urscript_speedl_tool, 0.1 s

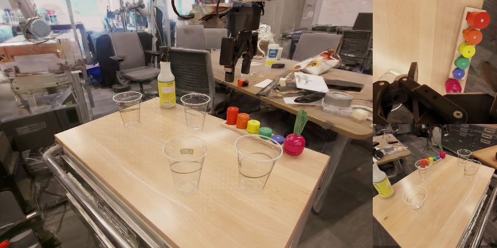R 129 157 539, 0 100 0, 62 0 78, 87. Camera 355, -1 47 88, 100 2 0

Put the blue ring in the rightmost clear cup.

speedl(in_tool([-0.088, 0.086, 0.074, 0.02, -0.37, 0.20]), a=5)
rq_move(27)
